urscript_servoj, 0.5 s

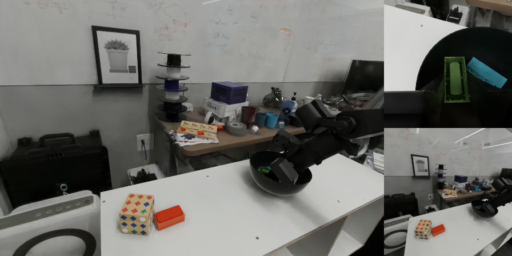R joints -8 140 107 -27 -20 -24, 580 -25 52, 52 27 -81, 38 -92 -7, 27. Camera 290 392 371, 82 -42 -40, -43 -90 7
servoj([-0.1438, 2.4426, 1.8751, -0.4709, -0.3480, -0.4132])
rq_move(175)

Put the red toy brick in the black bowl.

servoj([-0.1452, 2.4435, 1.8695, -0.4646, -0.3487, -0.4144])
rq_move(133)
